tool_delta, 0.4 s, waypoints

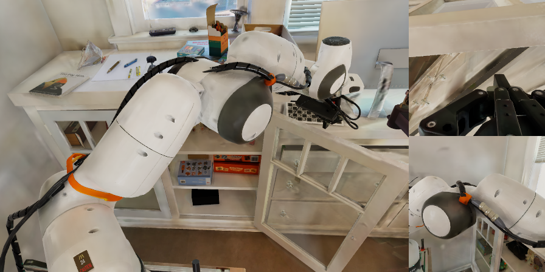R 416 585 723, 21 97 13, -61 2 79, 0. Camera 853, -4 64 76, 100 7 0

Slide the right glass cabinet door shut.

R506503511497501499500
